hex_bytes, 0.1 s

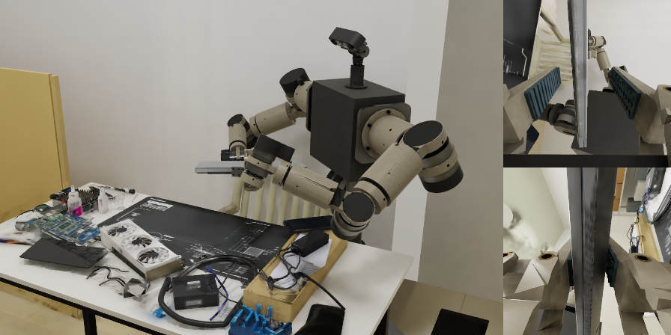R -4 640 1774, 1 -25 -97, 0 97 -25, 20. L -2 582 1586, -1 26 97, 0 -97 26, 54. Camera 831, 0 34 94, 100 0 0

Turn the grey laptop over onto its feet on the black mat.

8027F98008037FD7F6FFF8028177E5800800800446
